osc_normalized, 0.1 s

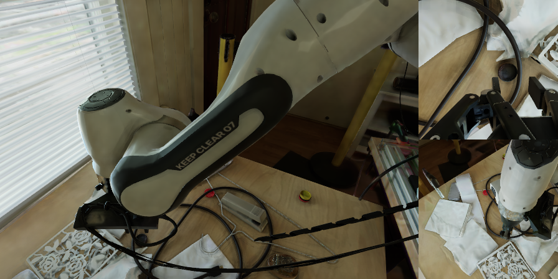R 709 225 73, 1 3 -100, 95 30 2, 40. Camera 472 479 600, 19 -74 -64, -97 -26 1

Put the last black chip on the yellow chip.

[0.003, 0.002, -0.001, 0.000, 0.000, 0.000, 0.08]
